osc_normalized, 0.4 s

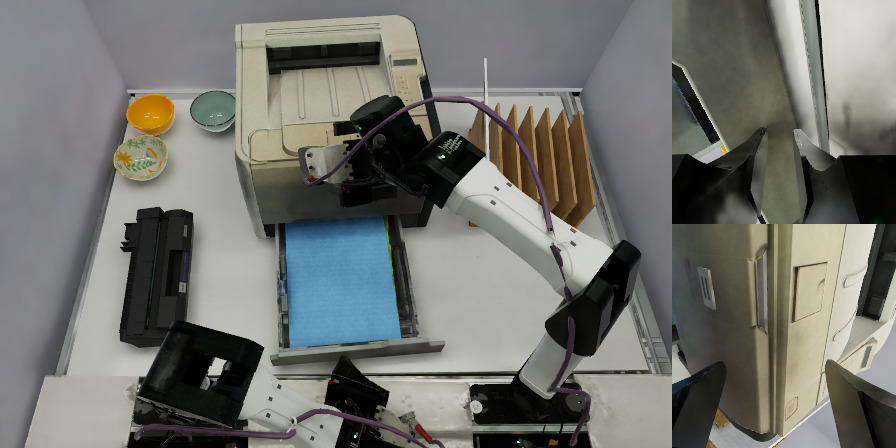R 359 -15 275, 62 39 -68, 72 8 69, 80. L 56 23 35, 76 -28 -59, -57 17 -81, 20. Camera -167 46 958, 50 0 -87, 0 -100 0

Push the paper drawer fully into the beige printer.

[0.000, 0.000, 0.000, 0.000, 0.000, 0.000, -1.00, 0.519, 0.041, 0.007, -0.005, -0.057, 0.128, 0.52]
